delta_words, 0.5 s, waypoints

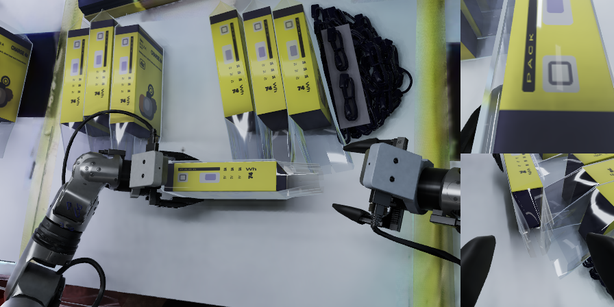R -9 588 93, -87 45 23, 26 1 96, 73. L -241 663 108, 83 55 -4, -4 -1 -100, 54. Camera 717, -26 94 22, 96 27 0

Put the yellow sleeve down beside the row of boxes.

R right 0 tipaway 0 open 1 L away 1 tipaway 0 close 22
